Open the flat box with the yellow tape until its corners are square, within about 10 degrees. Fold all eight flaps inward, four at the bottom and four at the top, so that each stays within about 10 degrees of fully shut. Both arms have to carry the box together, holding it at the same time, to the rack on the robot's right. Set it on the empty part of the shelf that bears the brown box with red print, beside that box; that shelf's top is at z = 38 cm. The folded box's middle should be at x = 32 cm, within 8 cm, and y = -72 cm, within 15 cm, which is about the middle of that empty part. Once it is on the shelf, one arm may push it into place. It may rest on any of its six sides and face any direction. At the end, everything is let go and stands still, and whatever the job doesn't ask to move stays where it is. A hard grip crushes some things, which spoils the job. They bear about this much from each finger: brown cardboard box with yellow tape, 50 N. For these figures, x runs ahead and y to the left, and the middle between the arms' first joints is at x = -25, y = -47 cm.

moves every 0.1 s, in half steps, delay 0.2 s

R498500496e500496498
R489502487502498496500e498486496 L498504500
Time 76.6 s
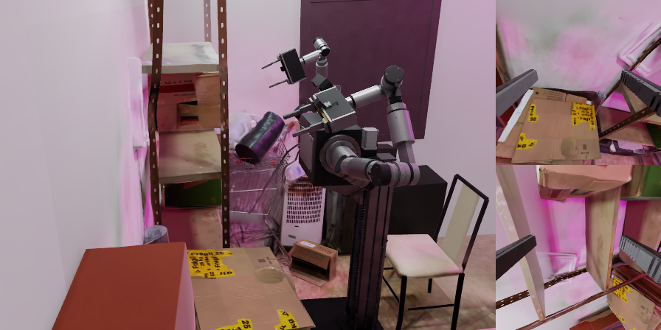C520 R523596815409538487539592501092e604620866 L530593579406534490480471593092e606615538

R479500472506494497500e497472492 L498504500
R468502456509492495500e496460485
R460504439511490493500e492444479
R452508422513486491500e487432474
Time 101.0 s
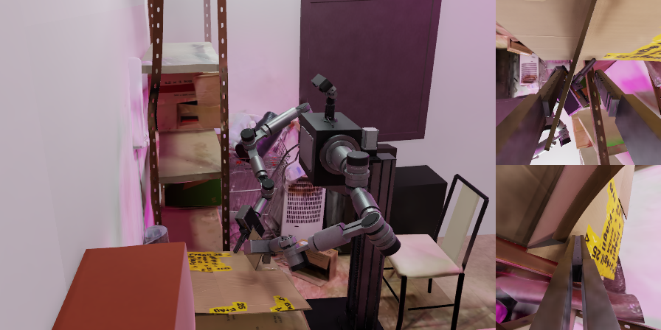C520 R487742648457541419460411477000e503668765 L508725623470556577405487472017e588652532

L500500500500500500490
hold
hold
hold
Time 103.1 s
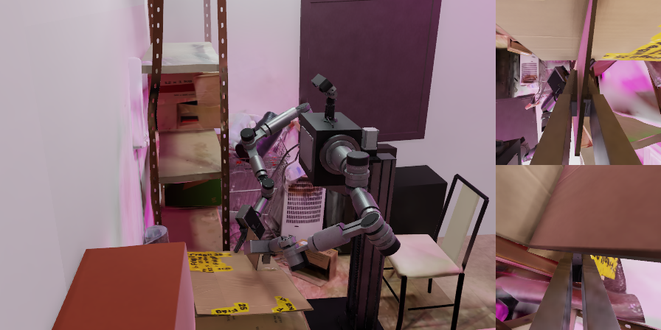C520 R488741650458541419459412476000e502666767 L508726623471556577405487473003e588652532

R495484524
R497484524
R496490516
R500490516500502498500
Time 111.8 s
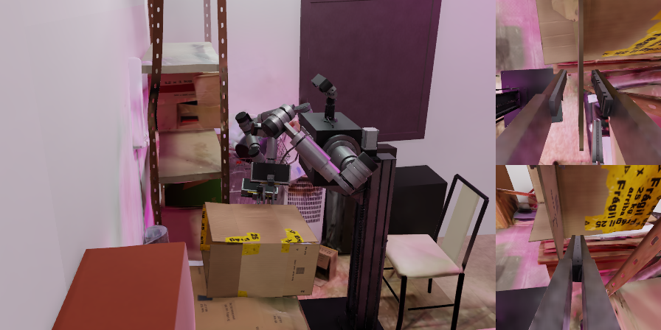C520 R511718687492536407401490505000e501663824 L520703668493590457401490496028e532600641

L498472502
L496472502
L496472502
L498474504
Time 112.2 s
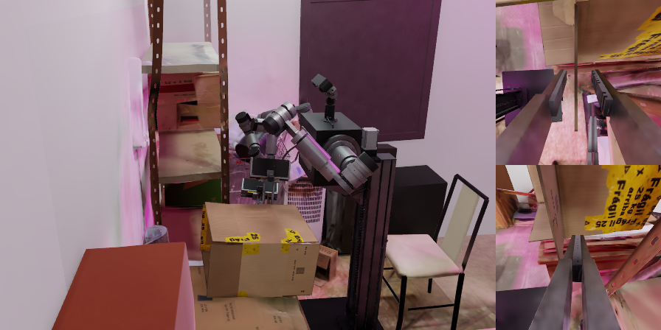C520 R511718687492536407401490505000e501663824 L520697668493590456401490496028e534597640

L498476496502500500495
L499478486504498498495
L500478482506498499500
L500478484506498501500
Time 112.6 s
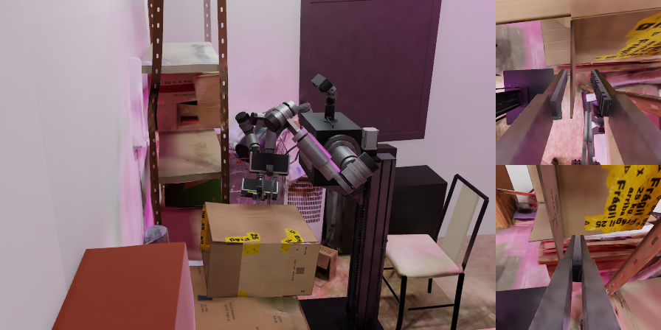C520 R511718687492536407401490505000e501663824 L519692668494590458401491495025e534595637

L498478484506498501500
L500484480506498501487
L501492474508496501487
L501494472508496501493
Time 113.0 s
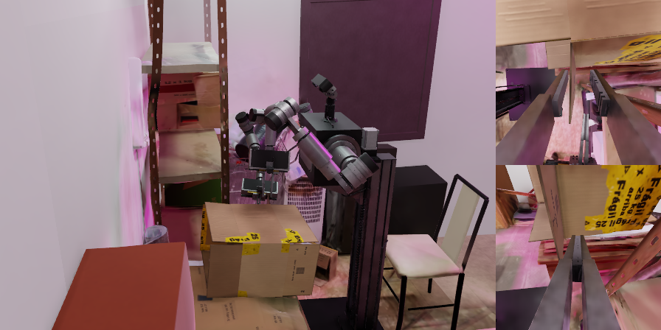C520 R511718687492536407401490505000e501663824 L519688663494592461401491494018e534591629

L501494474508498501500
L503494474508498501500
L503494476506496501500
L500496478506496501500
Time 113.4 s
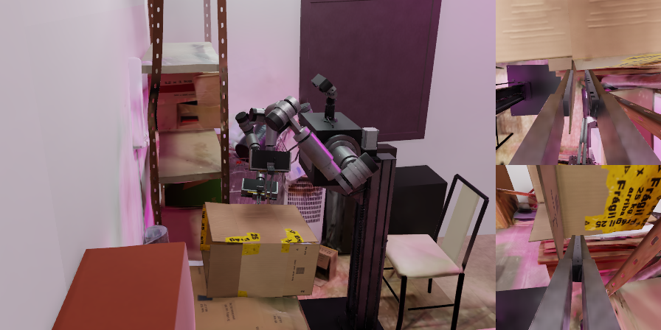C520 R511718687492536407401490505000e501663824 L520687657495594467401492490013e535589619

L499498486
L501496488504498500488
L502496484504498500488
L500496484506498501500
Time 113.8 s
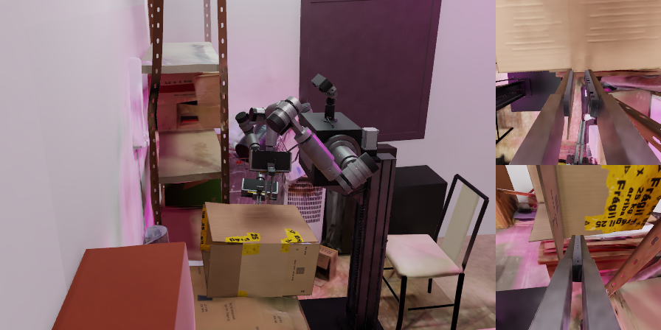C520 R511718687492536407401490505000e501663824 L520686654495595470401492488002e535588612

L499498486
L501498486504500500500
L501498488
L499498490504498500500
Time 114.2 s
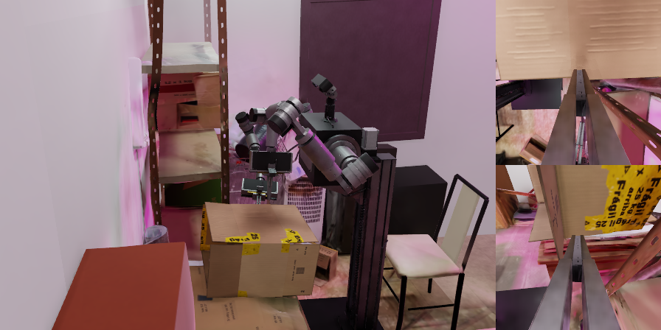C520 R511718687492536407401490505000e501663824 L520686651495596473401492488000e536587607

L501498490
L501498492
L501500492502498500500
L501500492
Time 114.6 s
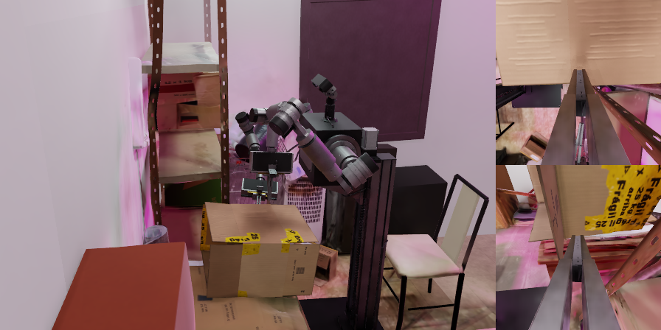C520 R511718687492536407401490505000e501663824 L521685649495597475401492487000e536587603

L499498494
L498498496502500500500
L501498494
L501500494
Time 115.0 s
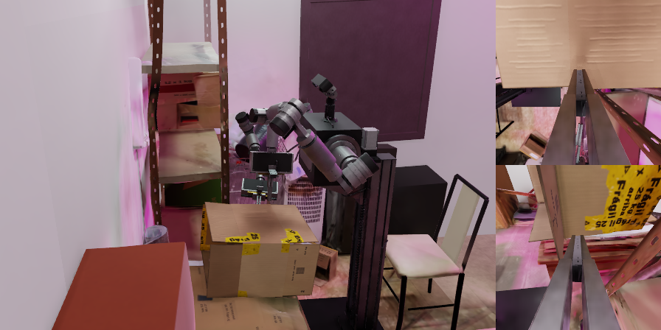C520 R511718687492536407401490505000e501663824 L521685648496597476401492485000e537587601

L501500494502500500500
L501498494
L501498494502498500500
L500500496
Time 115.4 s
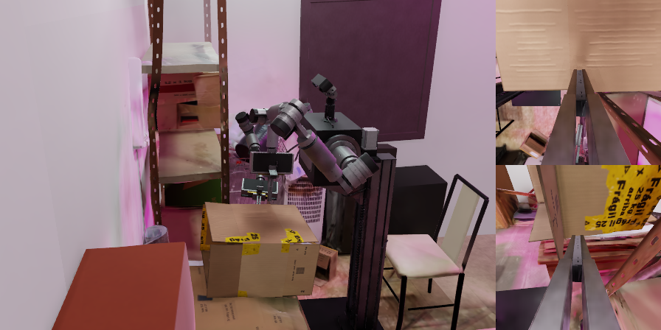C520 R511718687492536407401490505000e501663824 L521685646496597477401492485000e537587599

L500500496502500500500
L501498494
L499498494
hold
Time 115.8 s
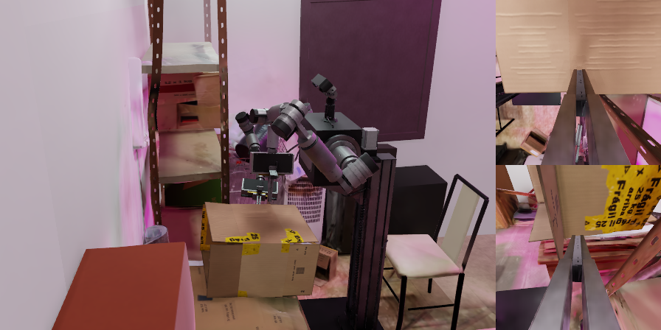C520 R511718687492536407401490505000e501663824 L521685645496598478402492484000e537587597

hold
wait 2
L500500502e498502496
L494498503502504500500e497504494
L486494502504512498500e497506490
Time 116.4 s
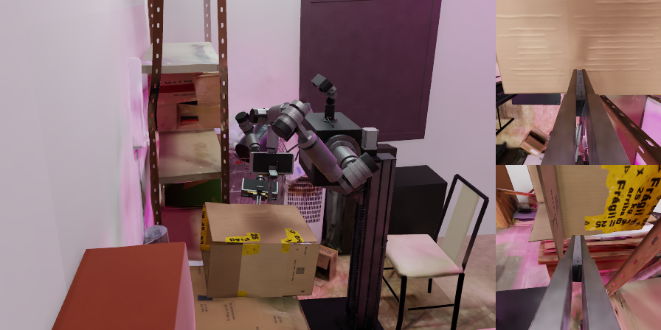C520 R511718687492536407401490505000e501663824 L520685645495598478401492485000e537588596

L479492504504516498500e493510487
L473490505504520498500e489516487
L465488506504524498500e488520485
L461486504506528499500e486522482
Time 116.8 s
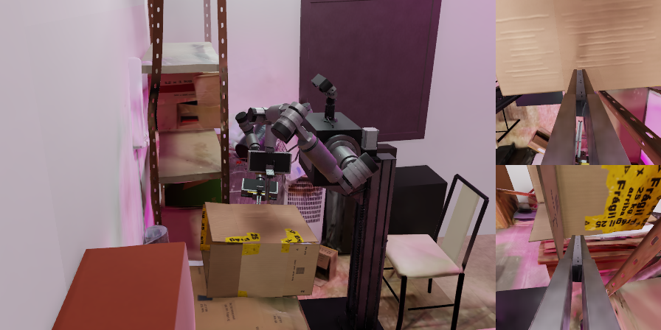C520 R511718687492536407401490505000e501663824 L516683646494598482400493497000e536589594

L458484502506530499500e486524478
L454484499504530498500e484528478
L452484495504532498500e484530476
L449484489506534499500e487532472
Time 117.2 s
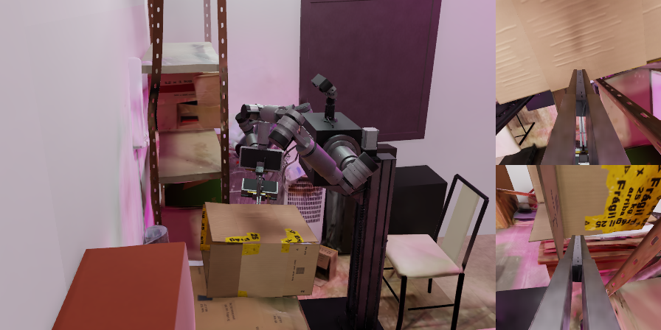C520 R511718687492536407401490505000e501663824 L506679646491599487403494522000e533595589

L448486482504534500500e487534470
L448488478504534500500e487536474
L448488474504534498500e487538472
L449490466502532498500e489538475
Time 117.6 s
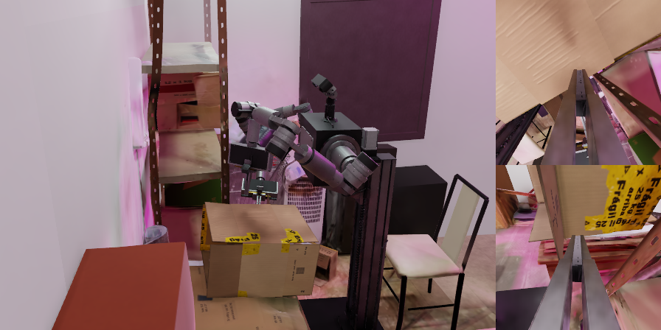C520 R511718687492536407401490505000e501663824 L496676643489599493411493545000e531601584

L452496461500530498500e491538475
L456498457500528498500e493538475
L461502454502528496500e495538473
L465504450502526496500e495536475
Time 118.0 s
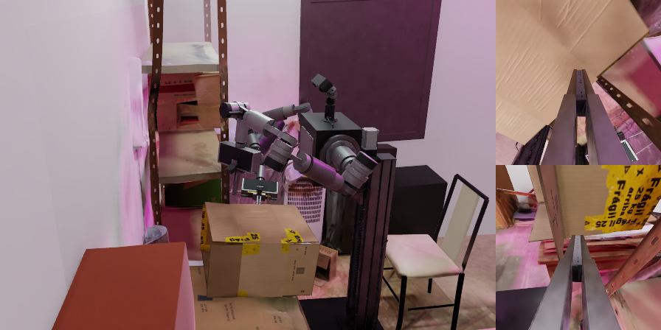C520 R511718687492536407401490505000e501663824 L485674634489599497426494567000e528610578

L469506448500524496500e496536477
L473508451500522496500e496532481
L479512452501520494500e498530482
L483512454501518494500e500528484
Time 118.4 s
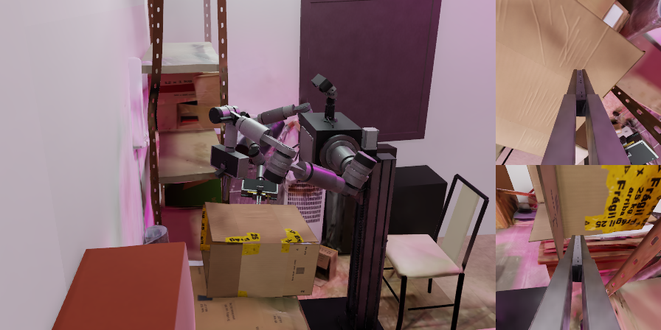C520 R511718687492536407401490505000e501663824 L479675624491600499439495579000e528616574

L488512459500514496500e499524486
L492512465500512496500e501520488
L493510471500510496500e501516492
L496506479500506498500e501512494
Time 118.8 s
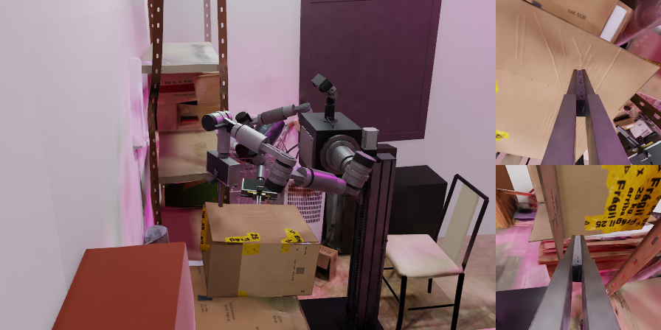C520 R511718687492536407401490505000e501663824 L475678615494600500450497586000e528621570

L499504488e500508496
L498502496e500504500
hold
hold
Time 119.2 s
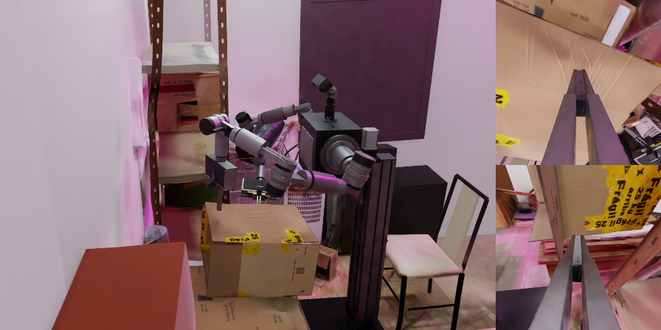C520 R511718687492536407401490505000e501663824 L475679613495600500451497587000e528623569

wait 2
L498512502
L494522503
L492528503
L492528503498502502500
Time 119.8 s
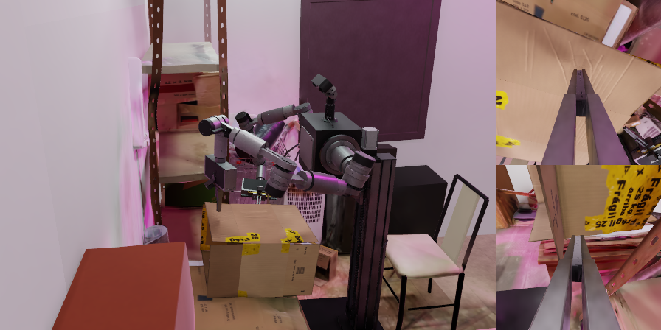C520 R511718687492536407401490505000e501663824 L474681613495600500451497587000e527624569

L494528503
L494526503
L496520502
L494520501500500498500
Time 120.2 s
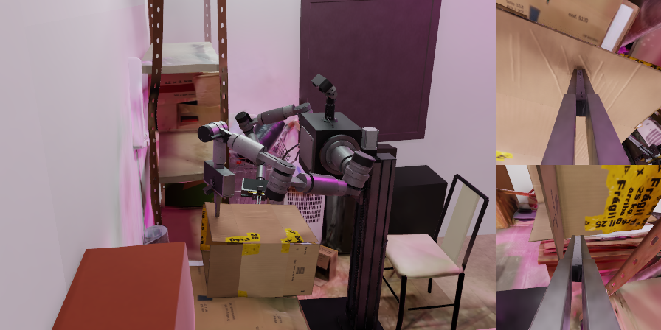C520 R511718687492536407401490505000e501663824 L473687613494600500452498588000e527627570

L490524503501500494500
L489526505501500492500
L489526505501500492500
L491526505503500492500
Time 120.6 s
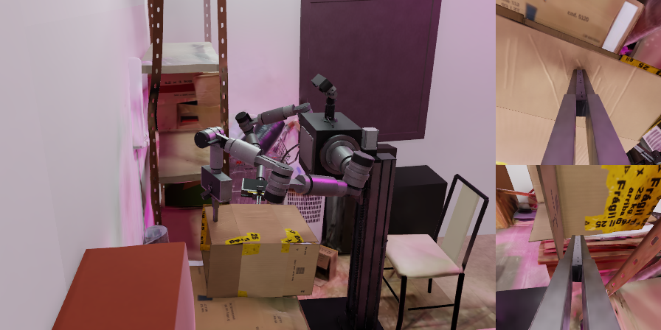C520 R511718687492536407401490505000e501663824 L471691613498600499451499587000e525629571

L491526505503498494500
L490526503501498494500
L490526503501500492500
L504524504501500492500
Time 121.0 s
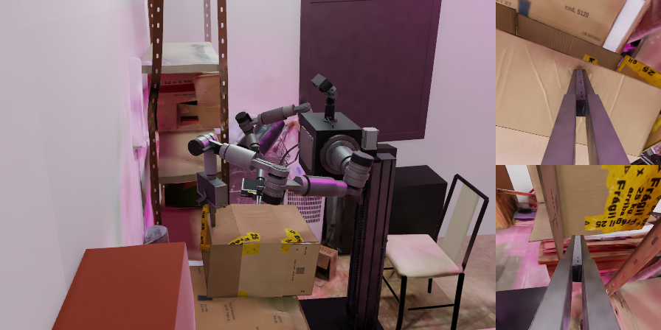C520 R511718687492536407401490505000e501663824 L468697614503600501451501587000e523632575

L515522506501500492500
L520522504501500492500
L520522504501500492500
L520522504501500490500
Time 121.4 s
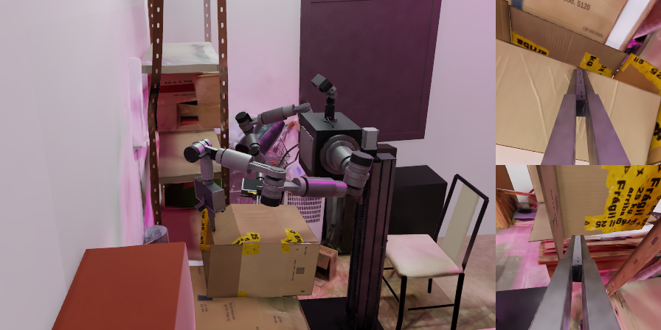C520 R511718687492536407401490505000e501663824 L471702615509600502451503587000e521635577

L520522502501498490500
L520522502503498492500
L518520504503500492500
L522514504501500492500
